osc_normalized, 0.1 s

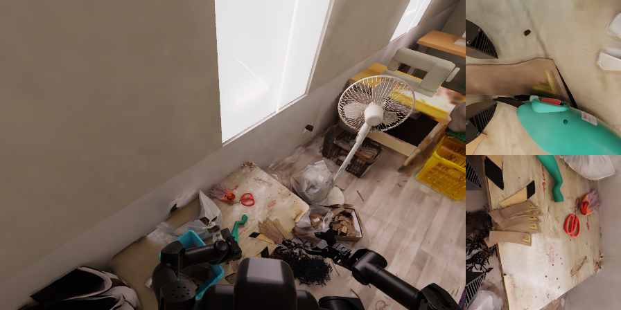R 410 -295 234, 57 47 -67, 64 -77 0, 88. L 349 98 8, 0 -1 -100, 45 -89 1, 53. Camera -62 69 1410, 66 4 -75, 6 -100 0

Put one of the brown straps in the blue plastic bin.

[0.000, 0.000, 0.000, 0.000, 0.000, 0.000, -0.86, -0.002, 0.000, 0.004, 0.000, 0.000, 0.000, 0.12]
